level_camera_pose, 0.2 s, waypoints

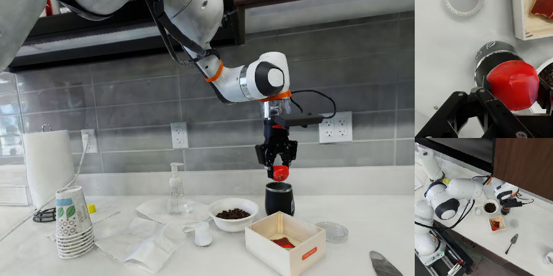R 198 190 637, 1 100 -3, -91 0 -40, 49. Camera 346, -1 11 99, 100 7 0
R550548409501600497409500460049

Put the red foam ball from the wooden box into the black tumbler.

R551548412499600500409499458010
